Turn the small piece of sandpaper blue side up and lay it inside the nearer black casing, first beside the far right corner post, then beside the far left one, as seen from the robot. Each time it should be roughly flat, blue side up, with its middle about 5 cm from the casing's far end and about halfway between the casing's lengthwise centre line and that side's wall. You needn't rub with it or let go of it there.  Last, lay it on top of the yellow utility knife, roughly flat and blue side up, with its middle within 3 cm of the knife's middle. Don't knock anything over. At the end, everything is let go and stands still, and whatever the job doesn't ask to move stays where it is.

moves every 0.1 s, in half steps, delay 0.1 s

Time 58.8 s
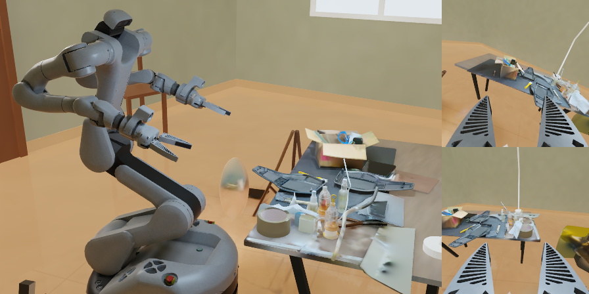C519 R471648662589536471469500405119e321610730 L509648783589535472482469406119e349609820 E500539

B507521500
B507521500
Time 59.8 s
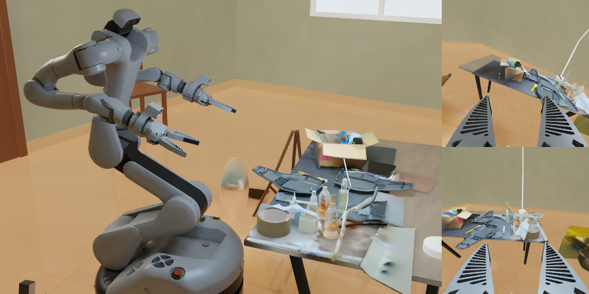C519 R477648672589536471469500405119e328610741 L516648794589535472482469406119e356609830 E500539

B507521500
B507521500
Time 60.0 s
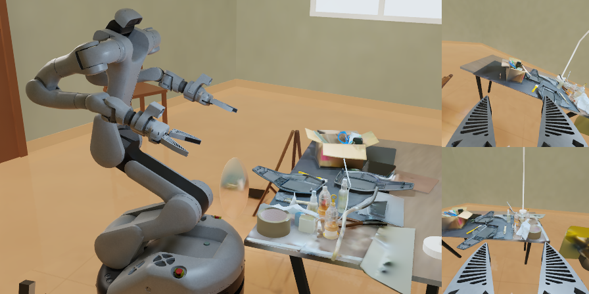C519 R479648675589536471469500405119e329610743 L517648796589535472482469406119e357609832 E500539

B507521500
B507521500
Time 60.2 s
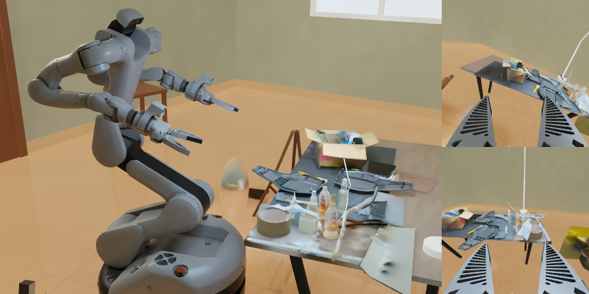C519 R480648677589536471469500405119e331610745 L518648798589535472482469406119e359609834 E500539

B507521500
B507521500
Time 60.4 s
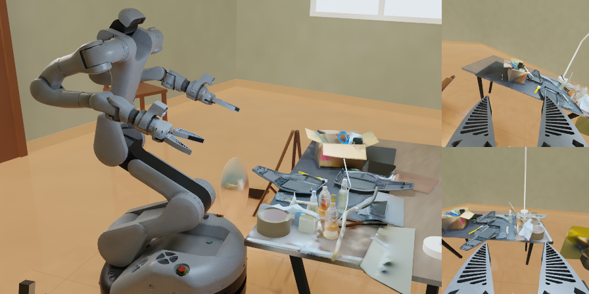C519 R482648679589536471469500405119e332610747 L520648800589535472482469406119e360609836 E500539

B507521500
B505517500
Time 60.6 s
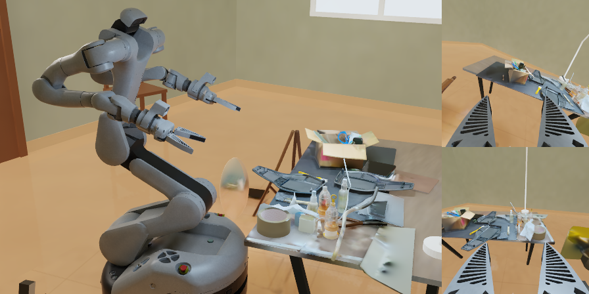C519 R483648681589536471469500405119e333610749 L521648802589535472482469406119e361609838 E500539

B504512500
B503507500
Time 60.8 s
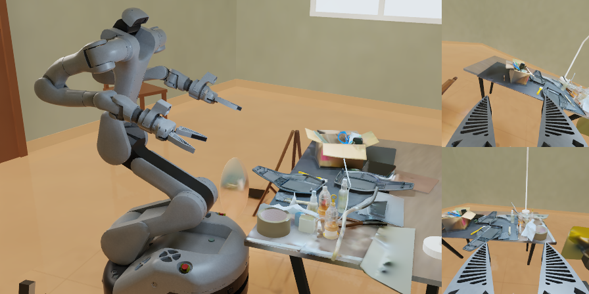C519 R484648683589536471469500405119e334610751 L522648804589535472482469406119e363609840 E500539

hold
hold
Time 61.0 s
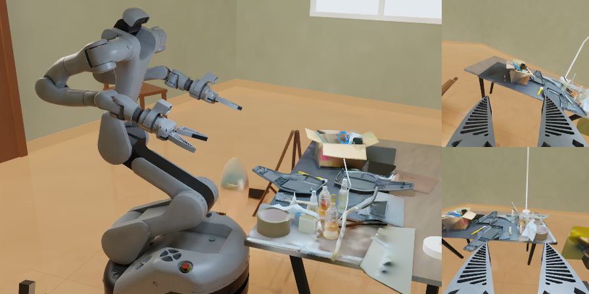C519 R484648683589536471469500405119e335610752 L523648805589535472482469406119e363609841 E500539

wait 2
R503496501501500497500e500502500
R515488501506502492500e506510498
R534478499513506481500e513524494
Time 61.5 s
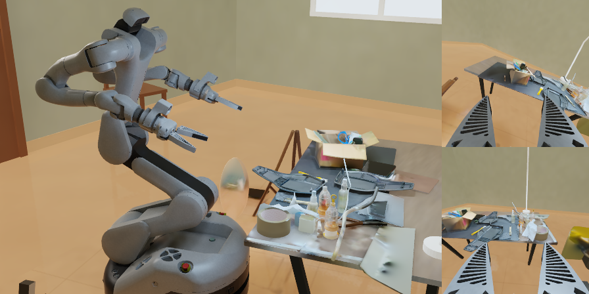C519 R485648683589535471468501405119e335611751 L523648805589535472482469406119e363609841 E500539

R548466499520510472500e520536491
R558458496527514466500e528544489
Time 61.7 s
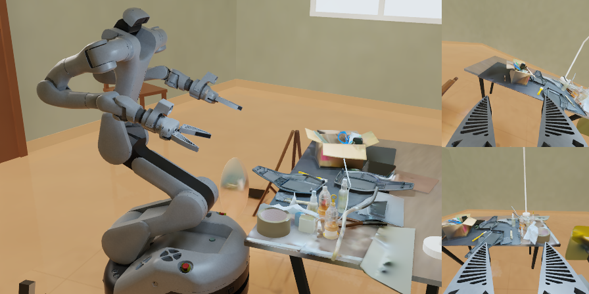C519 R489645683591530470466509406119e337613751 L523648805589535472482469406119e363609841 E500539

R563456487532516462500e535554486
R565460479537518460500e542560482
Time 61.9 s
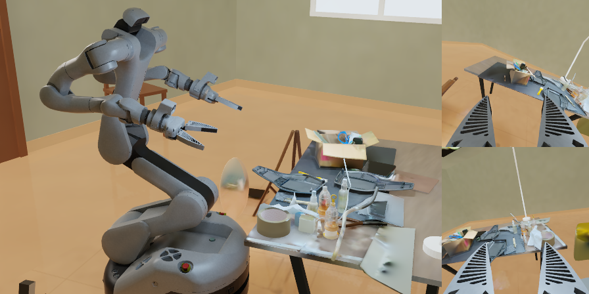C519 R495641683592523468463524410119e340618750 L523648805589535472482469406119e363609841 E500539

R564468470544522460500e550564479
R562484465549522463500e556564477
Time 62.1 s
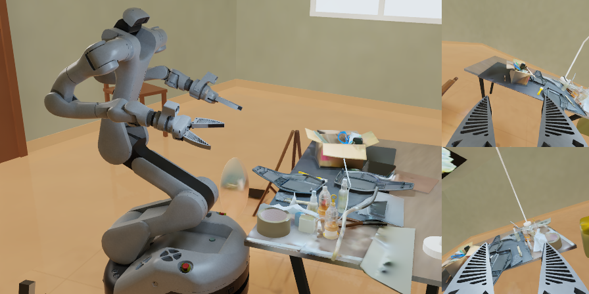C519 R501638680592515464461542418119e344624748 L523648805589535472482469406119e363609841 E500539

R560506463554522467500e561562474
R560530465558522472500e566560472
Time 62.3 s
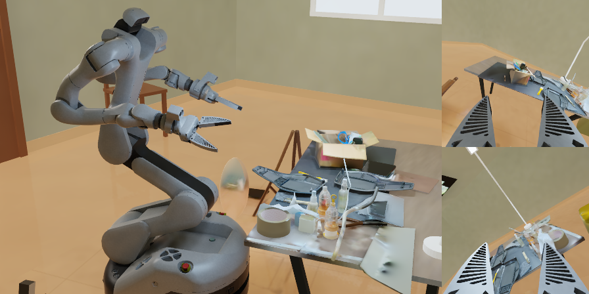C519 R507638677591511460462561431119e350630746 L523648805589535472482469406119e363609841 E500539

R563554473561522480500e570558470
R565576485561520488500e572552470
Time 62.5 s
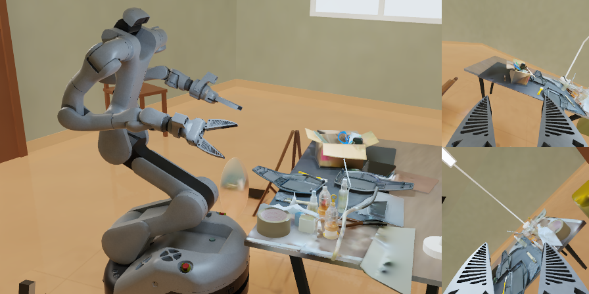C519 R513642674588513455463578449119e356635743 L523648805589535472482469406119e363609841 E500539

R566588501561516493500e572546470
R564598515558512498500e570540469
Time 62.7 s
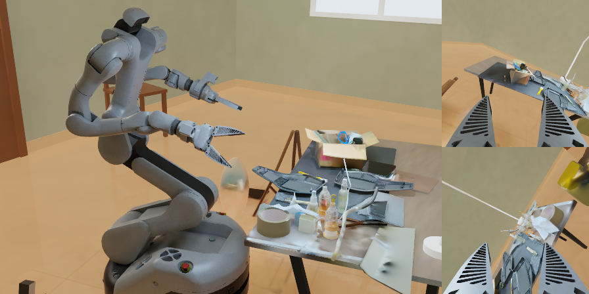C519 R519652673586521454463588471119e363640740 L523648805589535472482469406119e363609841 E500539

R557602527552508504500e566534470
R550596536547506508500e561526474
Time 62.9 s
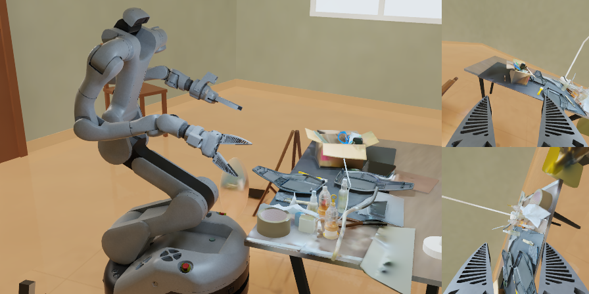C519 R525663675584531456462592491119e370644737 L523648805589535472482469406119e363609841 E500539

R541586541541504510500e554522478
R532572538533504510500e544516481
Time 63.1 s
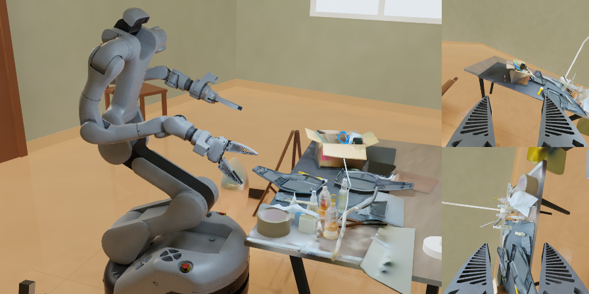C519 R530673680583541461458591507119e376647735 L523648805589535472482469406119e363609841 E500539

R522552529523502507500e533510485
R514530516514502504500e520506491
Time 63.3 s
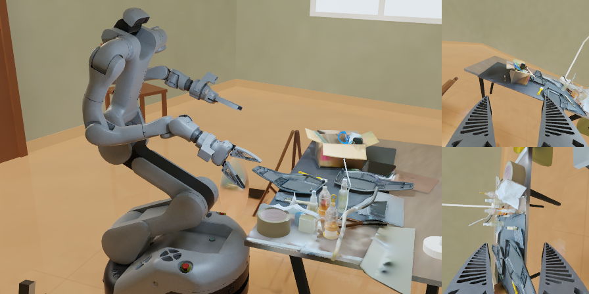C519 R533679683581547465456588517119e380648733 L523648805589535472482469406119e363609841 E500539

R504514507505502503500e508502497
R499506503
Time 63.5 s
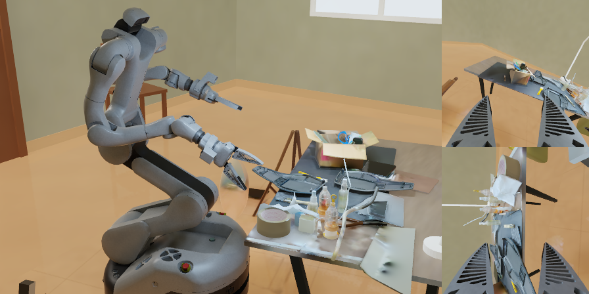C519 R534682685580549467455587520119e381648732 L523648805589535472482469406119e363609841 E500539

R497506499
R497506499
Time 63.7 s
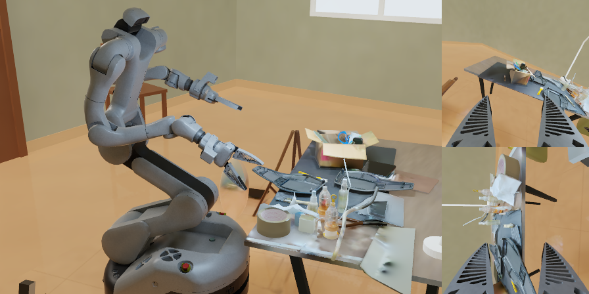C519 R534682685580550467455587520119e382649732 L523648805589535472482469406119e363609841 E500539

R497504499
R497504499
R498504501
hold
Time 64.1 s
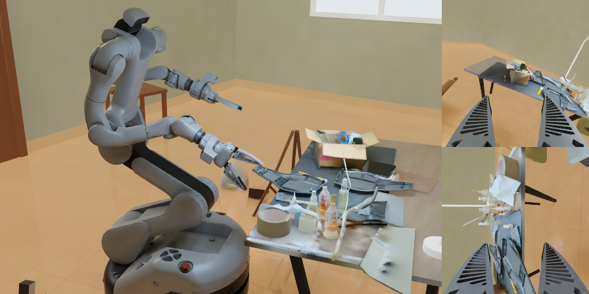C519 R534682685580550467454587520119e382649732 L523648805589535472482469406119e363609841 E500539

hold
hold
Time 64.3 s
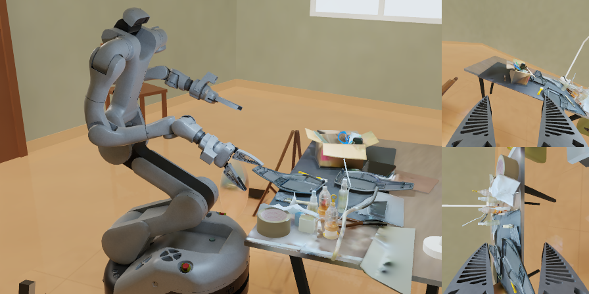C519 R534682685580550467454587520119e382649732 L523648805589535472482469406119e363609841 E500539

hold
R518522496501498497487
R537544492499498496487
R536540488497498497495
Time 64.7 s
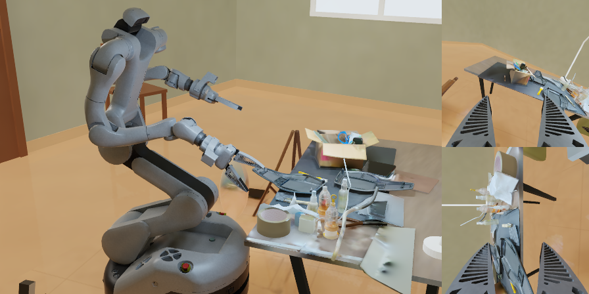C519 R536686685581549467455587521108e383649732 L523648805589535472482469406119e363609841 E500539

R540540489498496494490
R546544487498496494489
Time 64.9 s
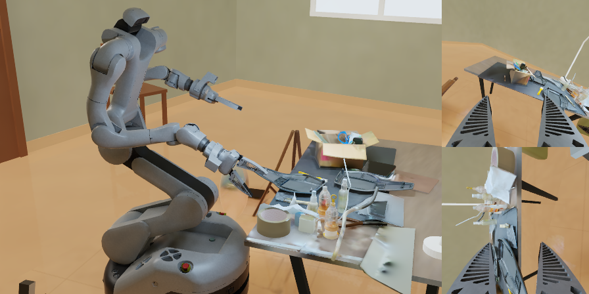C519 R540690684581548467456588520102e386649731 L523648805589535472482469406119e363609841 E500539

R531530492499498496495
R533524491499498496491
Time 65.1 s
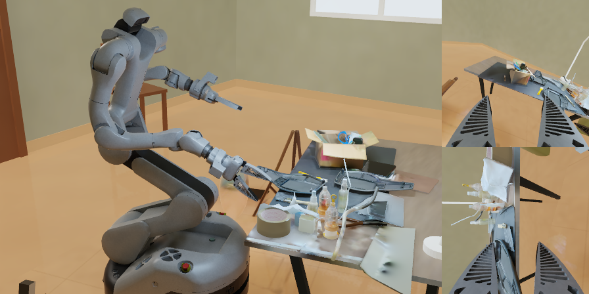C519 R544695683582547468457588519093e389650730 L523648805589535472482469406119e363609841 E500539

R540530487499498496491
R528520491
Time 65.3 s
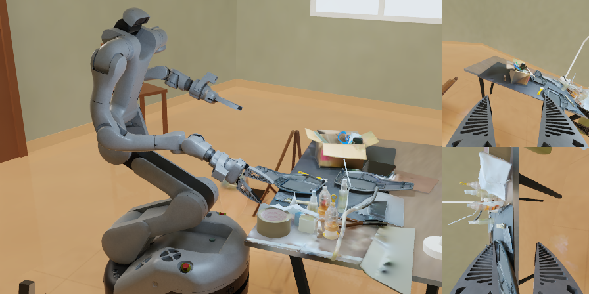C519 R547698682583546468458589518086e392650729 L523648805589535472482469406119e363609841 E500539

R527514493499498496492
R530514490498498494492
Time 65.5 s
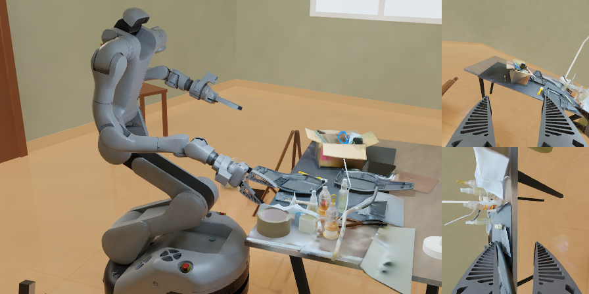C519 R549700681584545468459589518081e395651729 L523648805589535472482469406119e363609841 E500539

R527512491
R523506492499500498494
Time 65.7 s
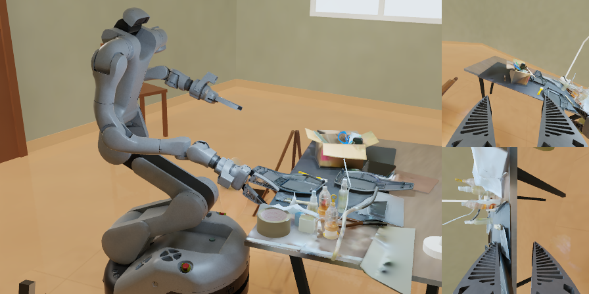C519 R552702680584544468460590517075e397651728 L523648805589535472482469406119e363609841 E500539

R521504493499500498494
R519504494
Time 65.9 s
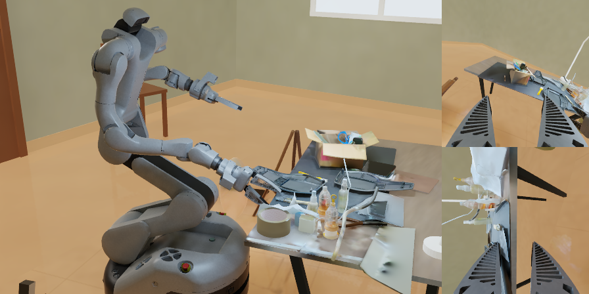C519 R554703679584543468460590517070e399651728 L523648805589535472482469406119e363609841 E500539

R515502495
R513500496499500498495
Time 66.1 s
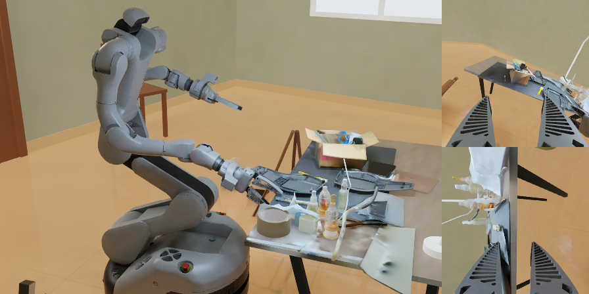C519 R555703679584543468460590517069e401651728 L523648805589535472482469406119e363609841 E500539

R513500494499500496495
R513500494
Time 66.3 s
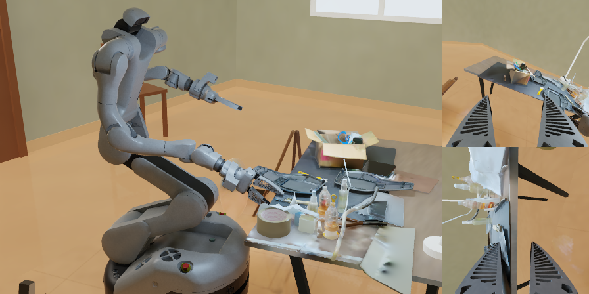C519 R556704678585542468461591516065e402650728 L523648805589535472482469406119e363609841 E500539

R513500494
R513498496
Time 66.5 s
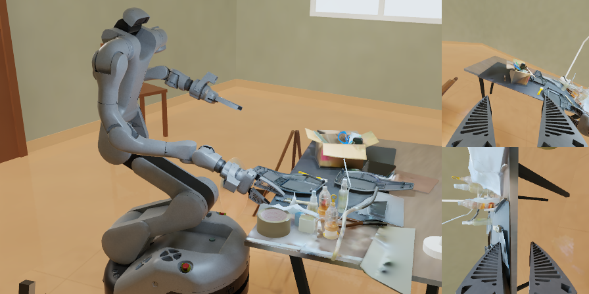C519 R557704678585542467461591516064e403650728 L523648805589535472482469406119e363609841 E500539

R508498497
R504498499
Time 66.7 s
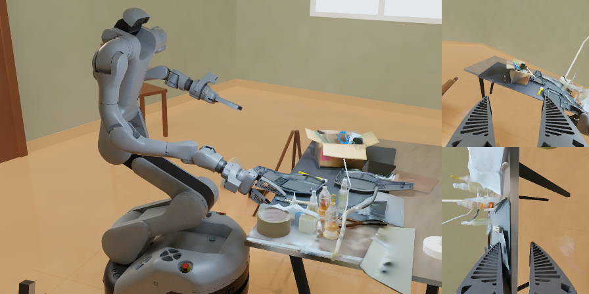C519 R558704677585542467461591516064e404650727 L523648805589535472482469406119e363609841 E500539

hold
R502496499
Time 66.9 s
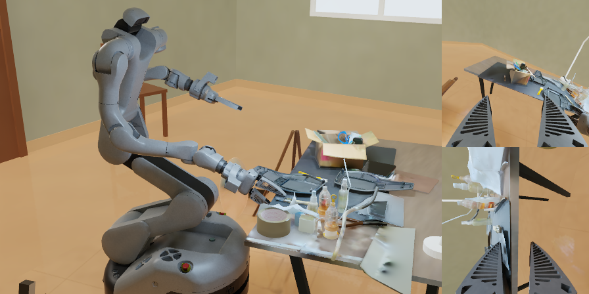C519 R558704677585542467461591516064e405650727 L523648805589535472482469406119e363609841 E500539

R502496499
R502496499
R503496501
hold
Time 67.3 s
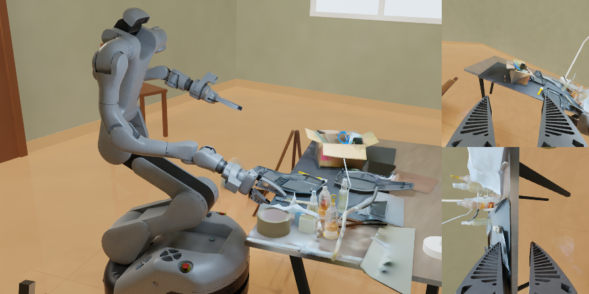C519 R559704677585542468462591516064e405650727 L523648805589535472482469406119e363609841 E500539

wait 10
R500502500
R500506500
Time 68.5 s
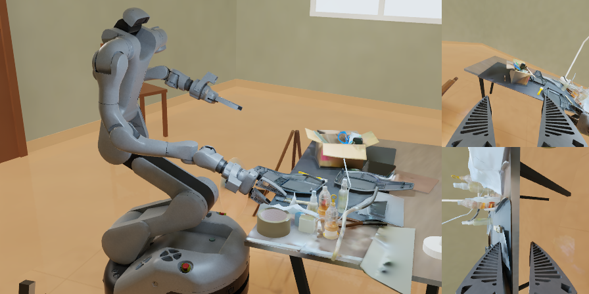C519 R559704677585541468462591516064e405650727 L523648805589535472482469406119e363609841 E500539

R498512501
R498510501
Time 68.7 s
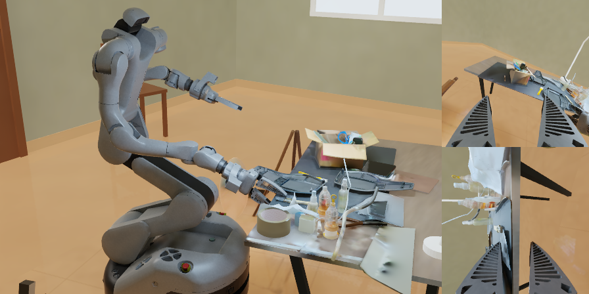C519 R559704677585541468462591516064e405650727 L523648805589535472482469406119e363609841 E500539

R498508501
R498506501
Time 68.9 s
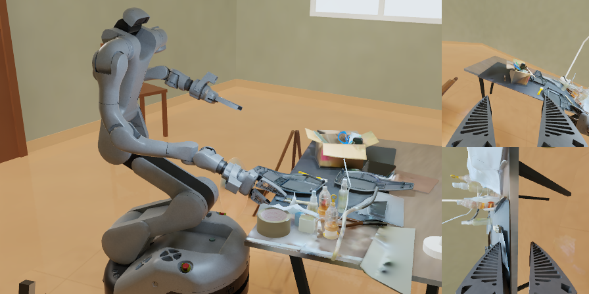C519 R559705677585541468462591516064e405650727 L523648805589535472482469406119e363609841 E500539

R492508501
R486508503
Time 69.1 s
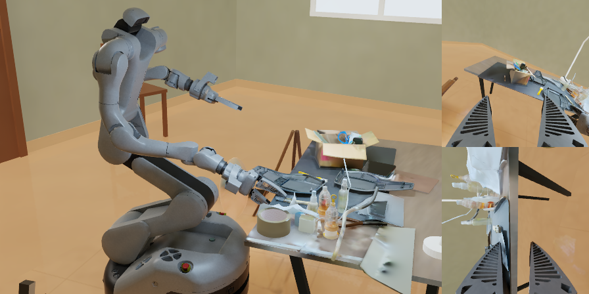C519 R559705677585541468462591516064e405650728 L523648805589535472482469406119e363609841 E500539

R476508504
R472510503
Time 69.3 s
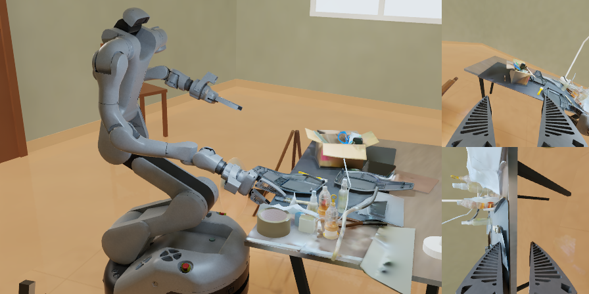C519 R558705678585541468462591516064e404650728 L523648805589535472482469406119e363609841 E500539

R478510503
R482510502
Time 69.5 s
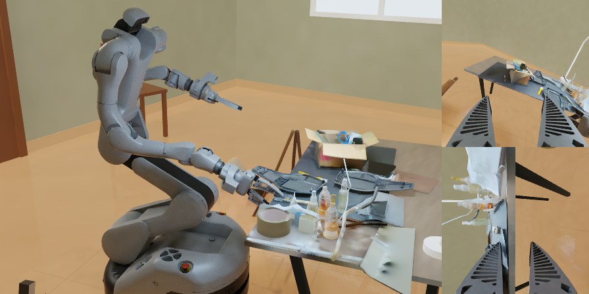C519 R556705678585541468463591516064e402650728 L523648805589535472482469406119e363609841 E500539

R482510502
R480512502
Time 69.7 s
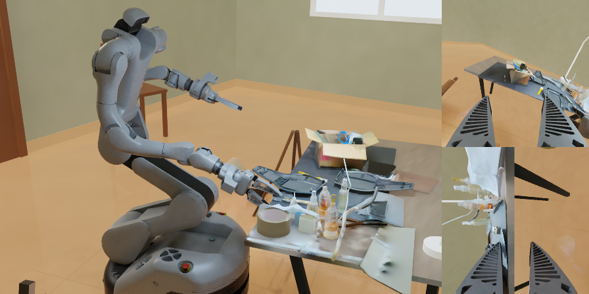C519 R555705678585541468463591516064e401651728 L523648805589535472482469406119e363609841 E500539

R482512502
R482512502
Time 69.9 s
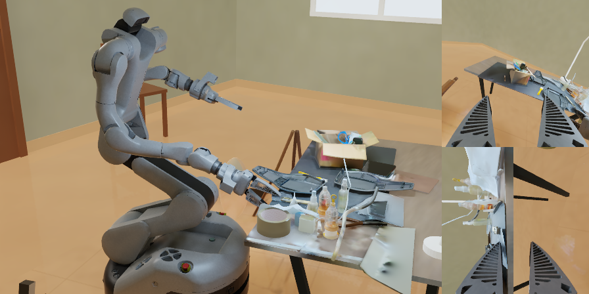C519 R554705678586541468463591516064e400651728 L523648805589535472482469406119e363609841 E500539

R480512502
R480512502
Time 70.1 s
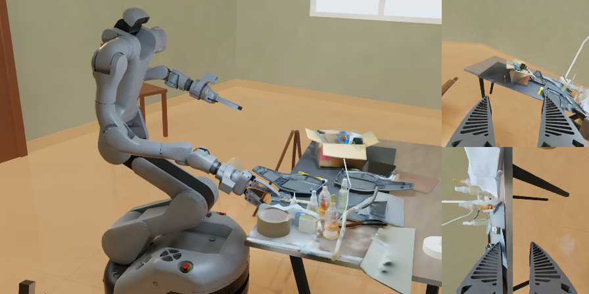C519 R553705679586540468463591516064e399651728 L523648805589535472482469406119e363609841 E500539

R485512501
R489512499
